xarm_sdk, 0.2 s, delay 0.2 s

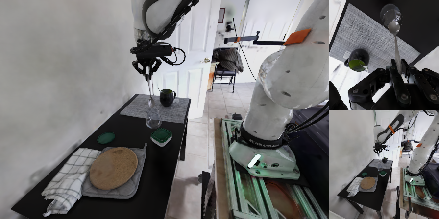R 478 -133 284, 17 -23 -96, 81 59 0, 14. Camera 208 414 479, 28 -80 -54, -95 -30 -4
arm.set_servo_cartesian([477.5, -133.0, 284.4, 179.9, 16.5, 126.2])
arm.set_gripper_position(139)

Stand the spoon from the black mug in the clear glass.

arm.set_servo_cartesian([480.6, -132.2, 248.0, 180.1, 16.3, 126.4])
arm.set_gripper_position(0)
